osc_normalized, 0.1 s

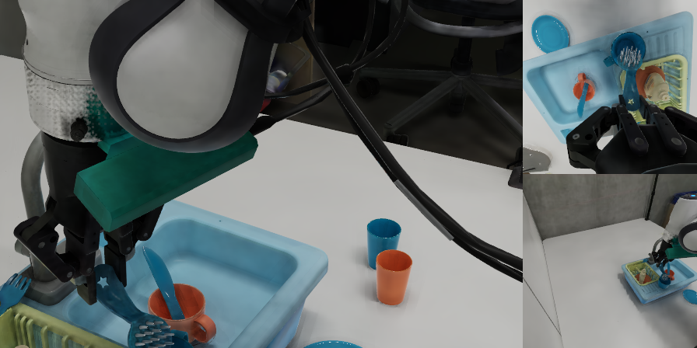R 593 55 187, 9 -3 -100, 36 93 0, 27. Camera 238 503 645, 35 -77 -53, -91 -42 0

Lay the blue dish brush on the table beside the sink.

[0.000, 0.001, 0.061, 0.000, 0.004, -0.004, 1.00]
